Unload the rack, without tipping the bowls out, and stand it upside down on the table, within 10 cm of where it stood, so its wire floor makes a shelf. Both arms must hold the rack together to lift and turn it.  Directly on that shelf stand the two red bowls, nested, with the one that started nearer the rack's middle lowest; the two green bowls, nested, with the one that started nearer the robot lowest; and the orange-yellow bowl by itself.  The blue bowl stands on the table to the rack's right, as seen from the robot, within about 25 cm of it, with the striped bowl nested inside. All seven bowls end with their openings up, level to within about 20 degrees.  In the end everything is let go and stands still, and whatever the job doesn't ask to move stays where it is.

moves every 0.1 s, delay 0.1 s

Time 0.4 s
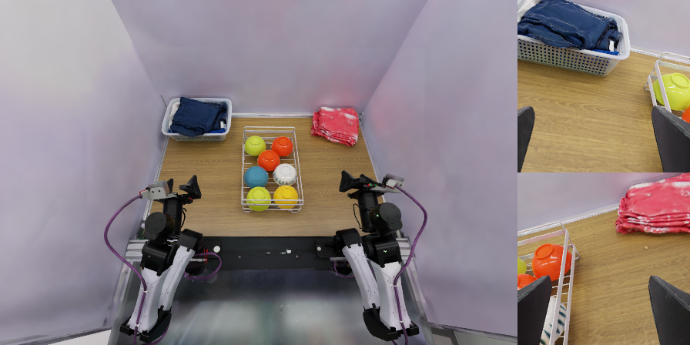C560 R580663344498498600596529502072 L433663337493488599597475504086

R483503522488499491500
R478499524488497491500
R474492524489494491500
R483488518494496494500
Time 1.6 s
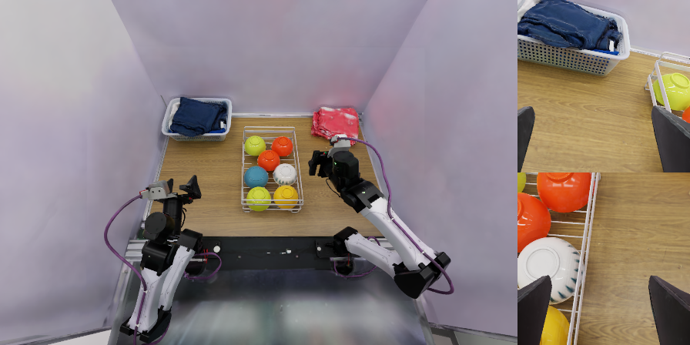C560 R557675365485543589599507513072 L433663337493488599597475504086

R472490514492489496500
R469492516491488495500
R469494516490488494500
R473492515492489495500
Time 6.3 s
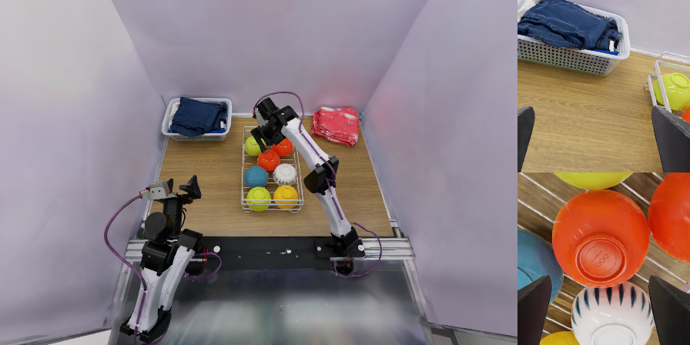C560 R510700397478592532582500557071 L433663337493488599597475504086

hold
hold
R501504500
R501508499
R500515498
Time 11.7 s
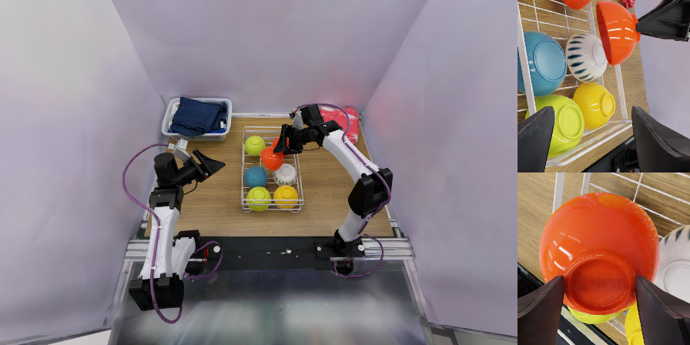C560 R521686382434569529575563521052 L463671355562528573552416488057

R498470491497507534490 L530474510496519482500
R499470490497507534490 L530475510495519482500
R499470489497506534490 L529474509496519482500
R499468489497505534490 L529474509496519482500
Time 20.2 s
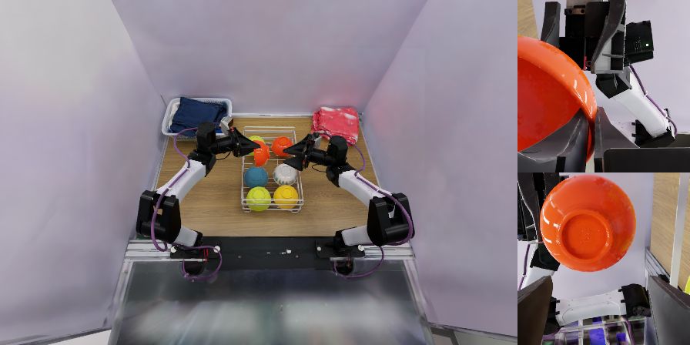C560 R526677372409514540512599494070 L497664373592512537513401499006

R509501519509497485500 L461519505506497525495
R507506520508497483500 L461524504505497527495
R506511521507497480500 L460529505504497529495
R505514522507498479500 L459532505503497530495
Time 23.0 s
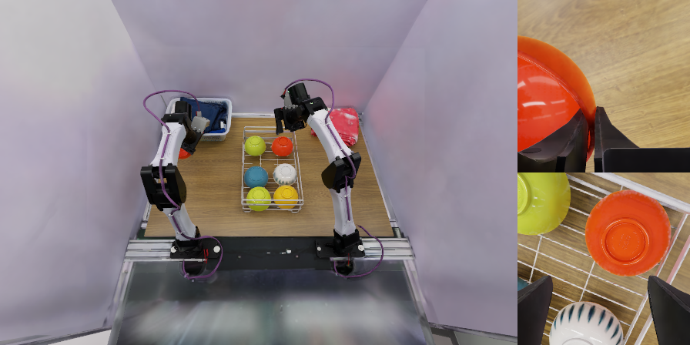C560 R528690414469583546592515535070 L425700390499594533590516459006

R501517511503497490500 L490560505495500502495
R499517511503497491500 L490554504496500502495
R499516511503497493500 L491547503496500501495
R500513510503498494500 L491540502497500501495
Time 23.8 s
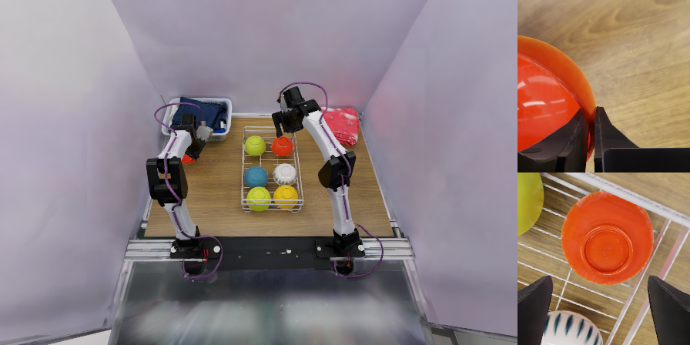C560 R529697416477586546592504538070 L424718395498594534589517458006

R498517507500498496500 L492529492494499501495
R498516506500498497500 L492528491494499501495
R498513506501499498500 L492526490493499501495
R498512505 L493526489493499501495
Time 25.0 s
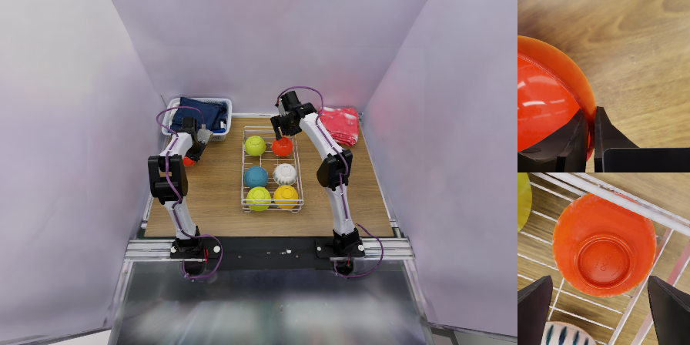C560 R529704417480588544592502539070 L423725394497595532590516459006

R498500504 L499504495
R500500504
R500500502
hold
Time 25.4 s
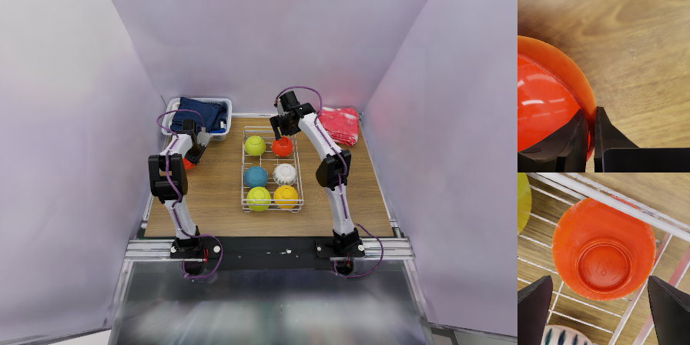C560 R528704418480587545592500540070 L422727393497596529590515458006

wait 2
R501501501 L500499499500500500529
R501503501 L500499499500500500529
R501507501 L501499499500500500525
R501510501
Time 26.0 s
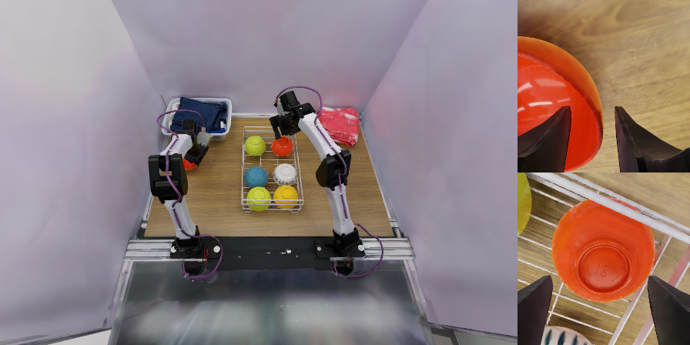C560 R528704419480587546592500540070 L422727393497596529590515458034

R501514499 L500498499
R502517497 L500496499
R502516496 L500490498
R502513497 L501483498
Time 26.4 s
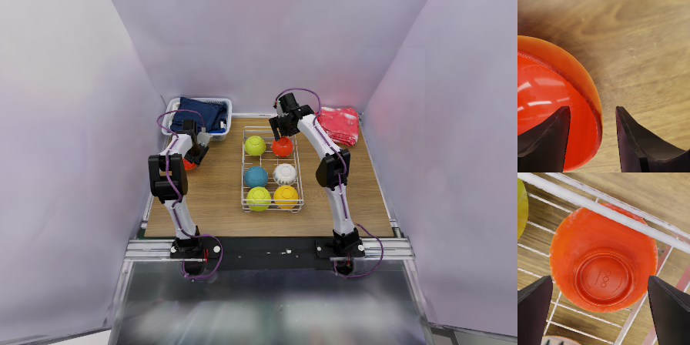C560 R528708419480587545592500540070 L422727392497596529590515458034

R502508497 L501473498
R502503497 L500465500
R502499497 L500460503504500501500
R502497496 L500461503505500501500
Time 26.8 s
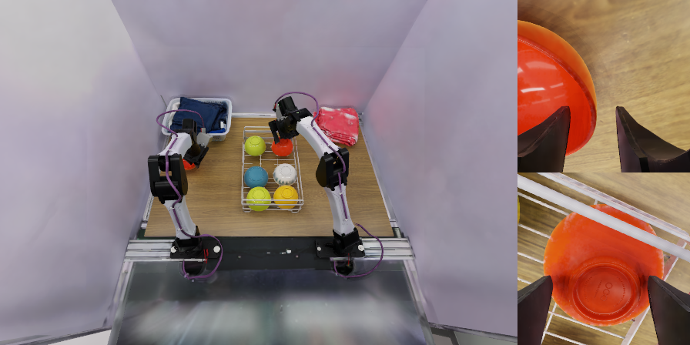C560 R528712419481588544592500540070 L422725390498597525590513458034

R503495495 L501468502504500501500
R503496494 L501473501503500500500
R503496493 L501476502
R503496492 L501475503504500500500
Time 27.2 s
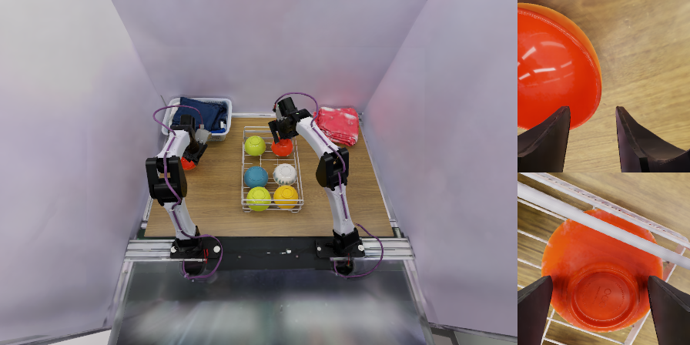C560 R528713420481587545592500540070 L422719390497597526590514458034

R503497492 L501474504504500500500
R503497492 L501473504505500500500
R503497491 L501473505505500500500
R503497491 L501477504505500500500
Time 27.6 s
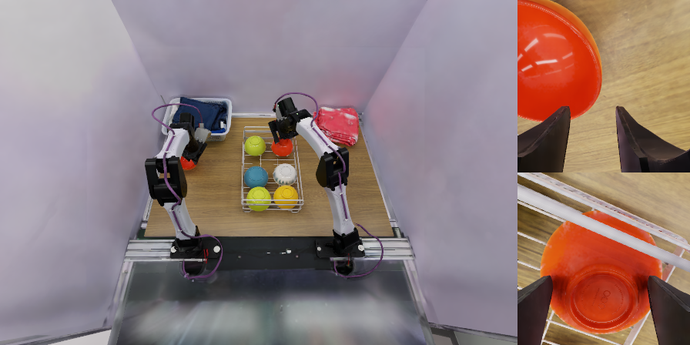C560 R528713420481587546592499540070 L422716389497597525590513458034

R503497491 L501480505505500500500
R502497491 L501483505505500500500
R502497491 L501483505505500500500
R502497492 L500483506505500501500
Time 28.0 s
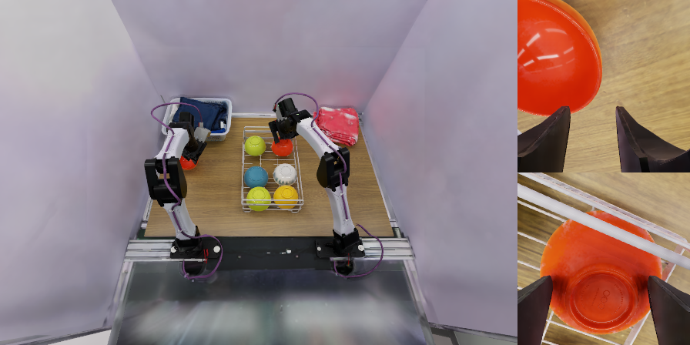C560 R528713420481586546592499540070 L422715389497597525590513458034

R502497494 L500483506505500501500
R500497496 L501484506505500500500
R500497497 L501489504503500500500
R499498498 L501496502
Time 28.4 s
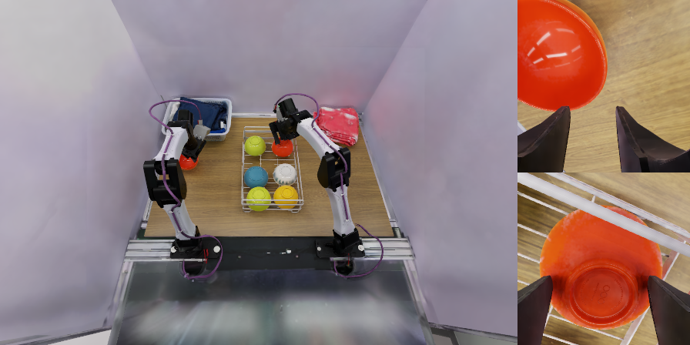C560 R528713419481587545592499540070 L422711390497596529590515458034

R499497499
R499498500 L501504499
R500498501 L501504500
R500498501 L501504500
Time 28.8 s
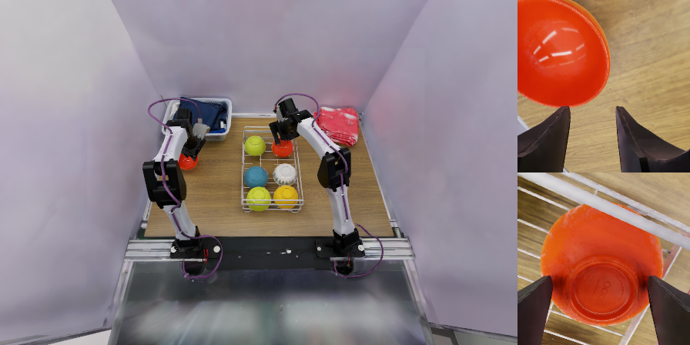C560 R528713418481588544592500540070 L422710390497595530590516458034

R499499501 L501504500
R499499501 L501504500
L501504501
L500504501
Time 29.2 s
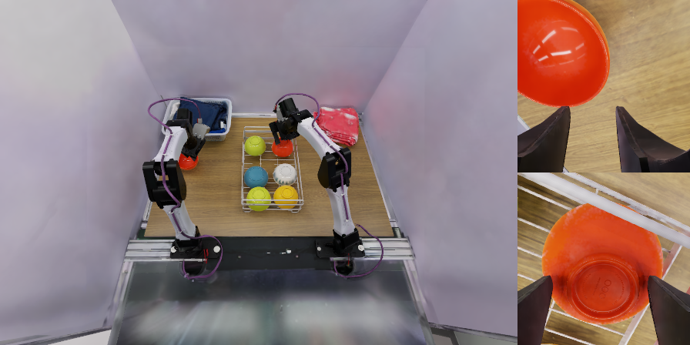C560 R528712418481587544592500540070 L422710390497596529590516458034

L500504500
L500504500
L500504500
R500500502 L500503500
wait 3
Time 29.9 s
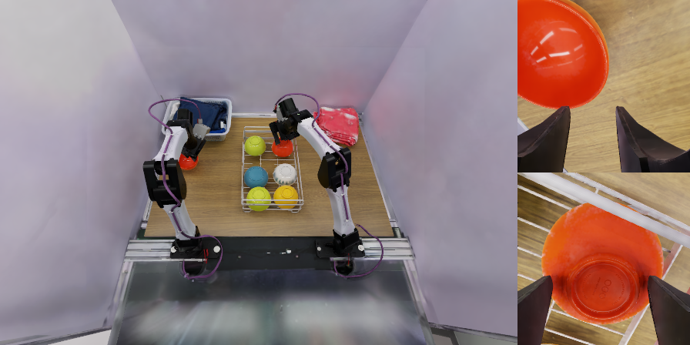C560 R528713418481587544592500540070 L422711390497596529590515458034

hold
R500500502501500501460 L500500500501500500522
R501500502501500500460 L500500500501500500522
R501501501500500500460 L500500500501500500516
R502510498498500499460
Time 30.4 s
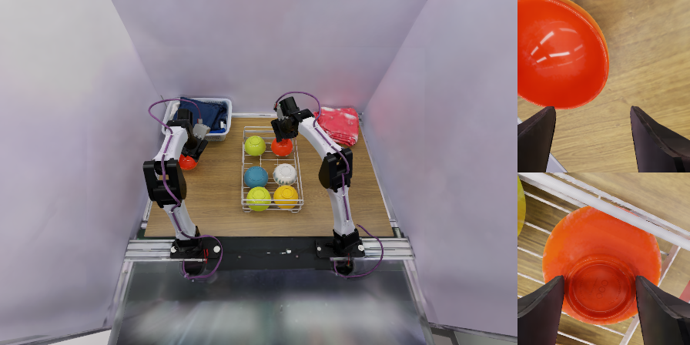C560 R528710418479586547592501540052 L422711390497596529590515458056

R501510499498500499460
R501509499498500499460
R500503501 L501494497
R500502501 L501488495
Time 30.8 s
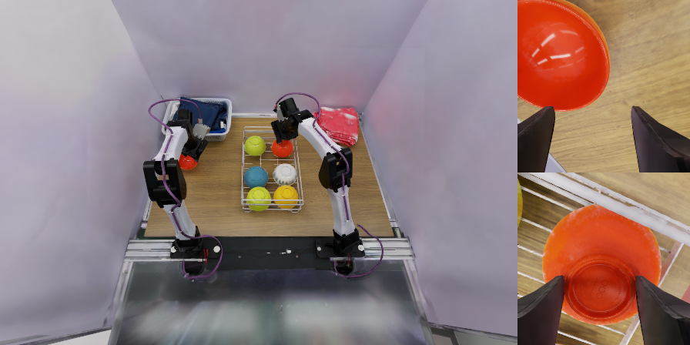C560 R528711418479587546592501540052 L422711391497596529590516458056

R500499500 L502474491
R499495499 L502461486501499499500
R498488497 L507449484503497495500
R497481494 L511441483505495492500
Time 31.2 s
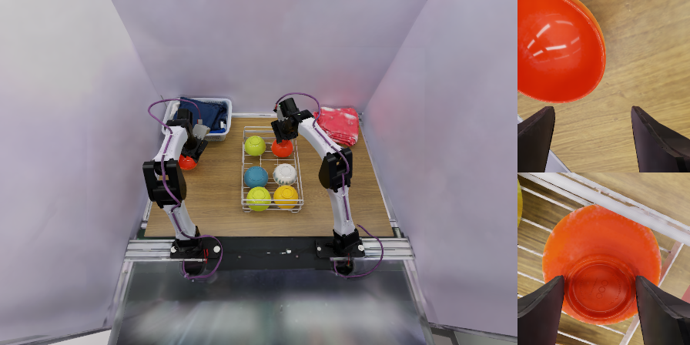C560 R528711418479587545592501540052 L422708389497596527590515458056

R497471494 L519449483506491486500
R496465494501500500490 L525461483506489481500
R496457493502500502490 L530472483505487476500
R497456491503500502490 L531477485505487474500
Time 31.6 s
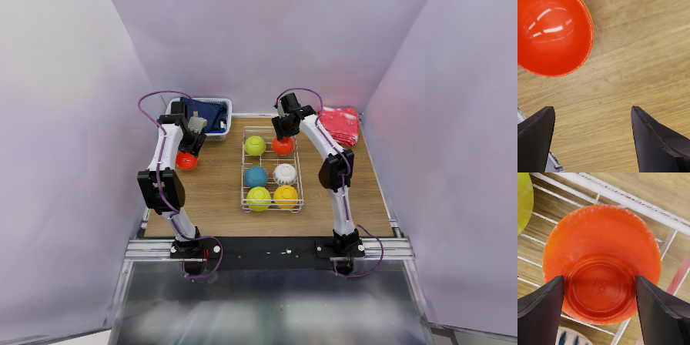C560 R527701417478585548591501540052 L427694385506593536594507466056

R500471491 L523485487502489479500
R501472488499501505490 L523486489502489478500
R500467486498502509490 L525485492504489476500
R500463482496504515490 L530483491504489473500
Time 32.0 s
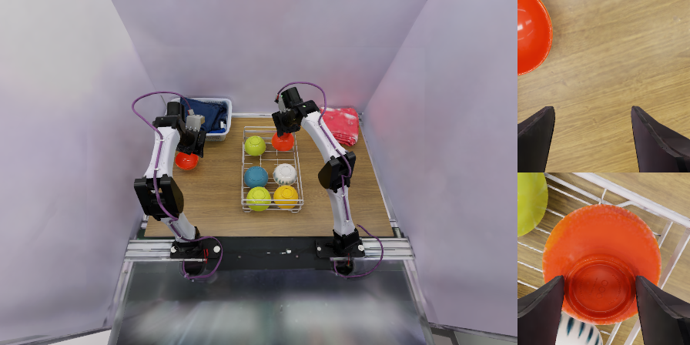C560 R527696415477585547592502540052 L433692382518591538596491474056

R497457479495504520490 L532477492506488471500
R500460475493505525490 L533473495507489470500
R503465473492506527490 L534474495506490469500
R502473471492506528490 L534475495505491468500
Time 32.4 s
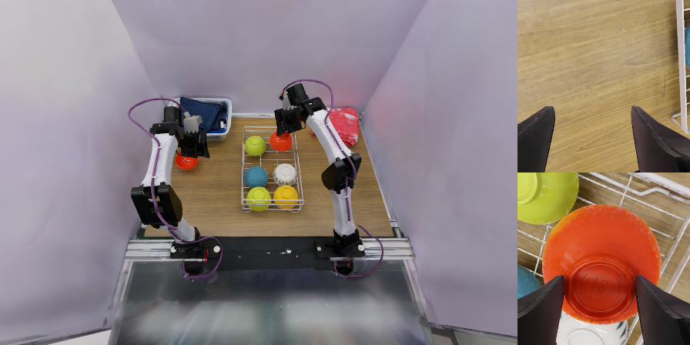C560 R527688409466584543592519536052 L441689379534584543594470484056

R496474475494506530490 L534475496504492467500
R491474478497506532490 L535473495503494467500
R490473480498506534490 L535471496503495467500
R490473480499506534490 L535470496503497467500
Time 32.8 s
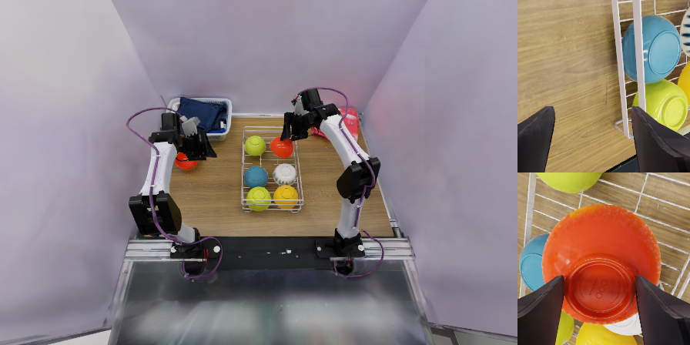C560 R529686399451579537587543524052 L450685376552572547583446491056

R490471482500506534490 L535469495502498467500
R488471482500506534490 L536468494502500467500
R487471481500505535490 L537467493501502467500
R487472480499505535490 L538466492500504467500
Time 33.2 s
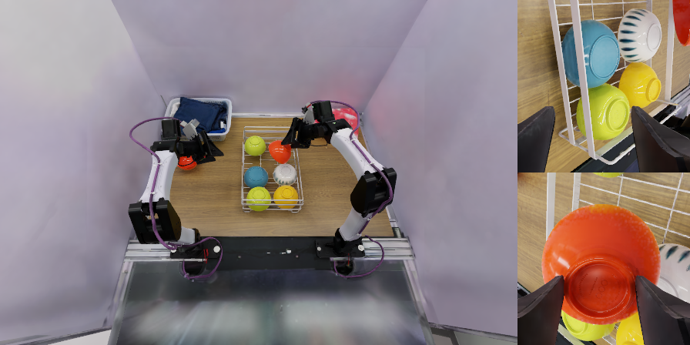C560 R529684390435565539574566513052 L458682374567556549566425496056

R488472480499505535490 L539465492500506467500
R488471480500505534490 L540464490499508468500
R488471479500505534490 L539464489498510469500
R488471479500505534490 L538462489498511470500
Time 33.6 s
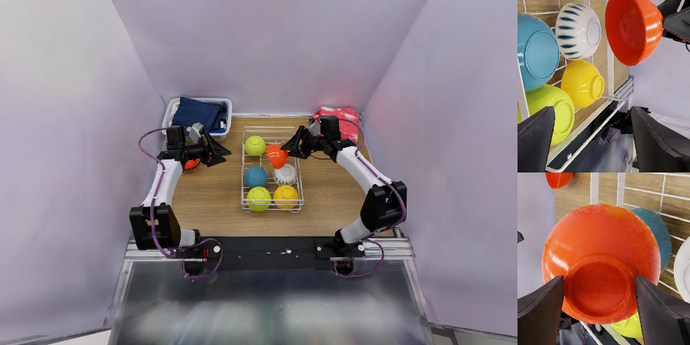C560 R527683382423548542554584503052 L468678371581537546542409499056

R488471479500505534490 L536462489498512472500
R488471481501504531490 L539464489498512476500
R488471482502503529490 L542464490499512479500
R490471487504502523490 L546469493500510484500
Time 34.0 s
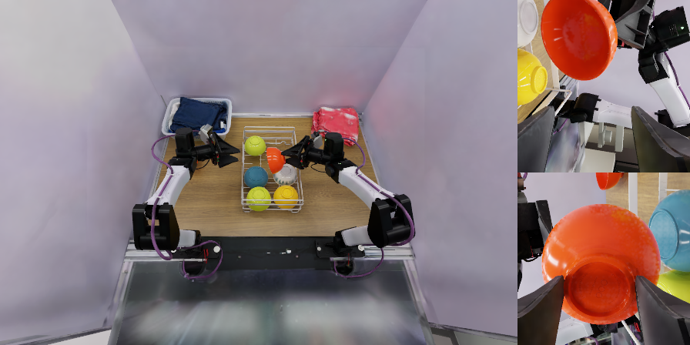C560 R526683374417529548529595493052 L480672369591518538519402502056

R491473490505500518490 L547477497500507489500
R494475495505500513490 L536485501499503493500
R496479499505500509490 L532490506499499496500
R497485499504499506490 L528491510500497497500
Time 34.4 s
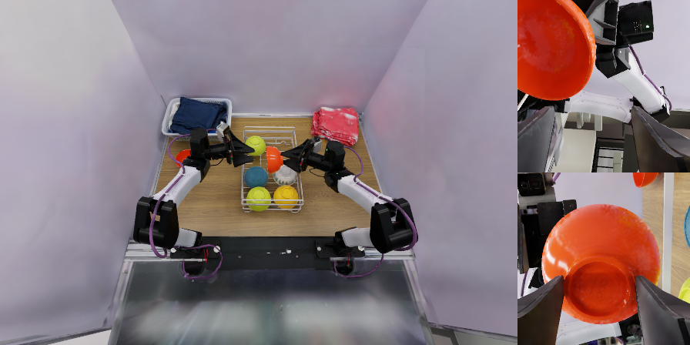C560 R524679371415516550514599493052 L494667365596509527509400502056

R497489499504499503490 L528492512501497498500
R498492499503499502490 L523491511502498498500
R498493499503499502490 L519487511504498498500
R498494499503499501490 L515485511505497498500
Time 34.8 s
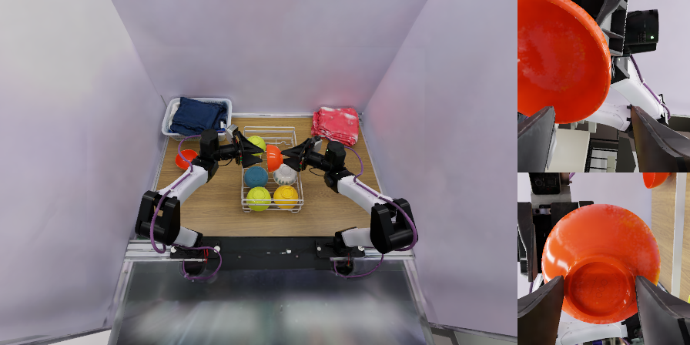C560 R524677371414513550511599494052 L502668366596509527508401506056

R498496499 L515485510505498498500
R499498499 L515487509504498498500
L513488508504499498500
L509488508504498498500
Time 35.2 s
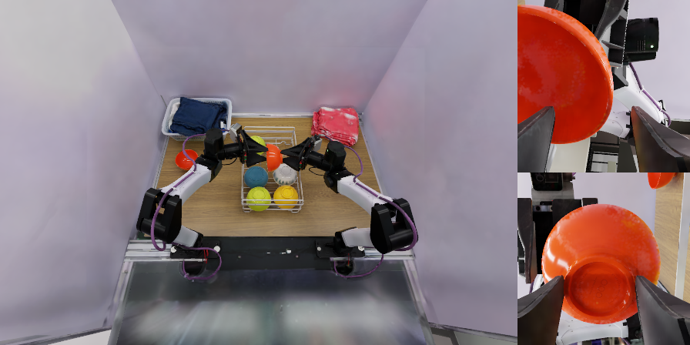C560 R524676371414511550510599496052 L506667367595509528508400505056

L509487508504499498500
L510487508504499498500
L511487508504499498500
L508488507504499498500
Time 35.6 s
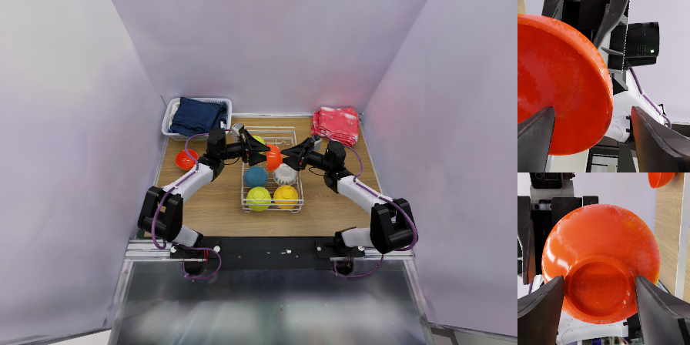C560 R524676371414511550510599496052 L509667367595509529508400505056

L505488506504499498500
L503487506504499498500
L503487506504499498500
L503487505504500498500
